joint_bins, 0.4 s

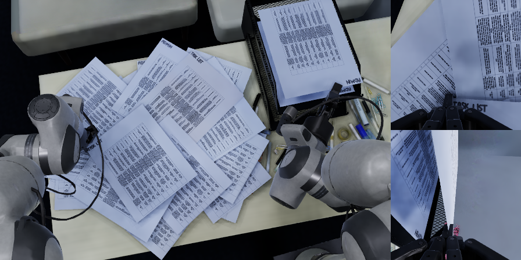R joints 2 1 1 -166 -132 103 77, 453 -470 201, 72 -69 -6, 8 0 100, 2. L joints 4 23 -10 -131 8 152 -37, 523 242 32, 0 -1 -100, 39 -92 0, 0. Camera 145 4 1261, 27 -7 -96, -27 -96 0

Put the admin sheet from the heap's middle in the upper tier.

128 137 127 131 128 131 126 0 128 128 128 128 128 128 128 0
